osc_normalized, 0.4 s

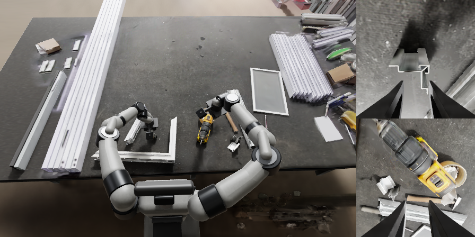R 426 -254 292, 2 0 -100, 91 41 2, 27. L 466 108 76, -1 1 -100, -7 100 1, 31. Camera -131 -32 1194, 52 -3 -85, -4 -100 1

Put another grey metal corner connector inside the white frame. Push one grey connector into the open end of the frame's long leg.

[-0.043, -0.274, -0.059, -0.005, 0.000, 0.057, 0.39, 0.005, 0.003, 0.001, -0.001, 0.016, -0.003, 0.32]
